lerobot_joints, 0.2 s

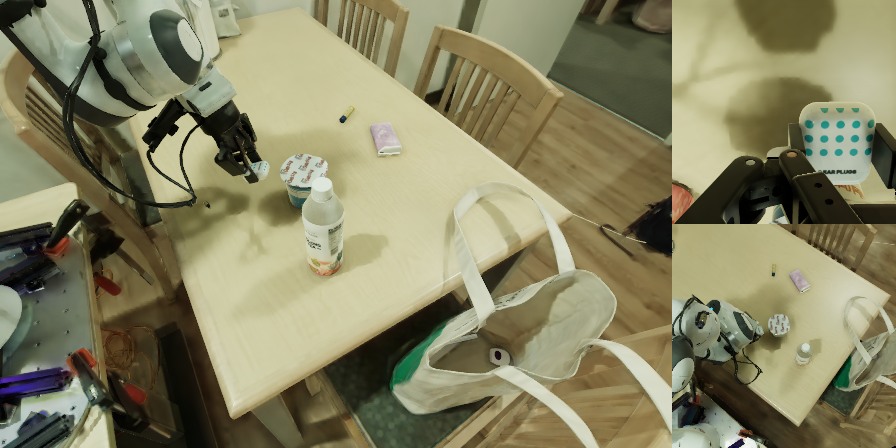R joints 35 23 -21 -141 -58 172 108, 476 119 74, 27 -19 -94, 56 83 0, 44. Camera 358 -423 556, 31 54 -78, 87 -50 0
{"j1.pos": 34.6, "j2.pos": 23.0, "j3.pos": -21.5, "j4.pos": -141.5, "j5.pos": -57.6, "j6.pos": 172.1, "j7.pos": 107.7, "grip.pos": 50}

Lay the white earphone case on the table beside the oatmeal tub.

{"j1.pos": 38.5, "j2.pos": 31.3, "j3.pos": -26.7, "j4.pos": -136.8, "j5.pos": -63.2, "j6.pos": 177.3, "j7.pos": 115.0, "grip.pos": 5}
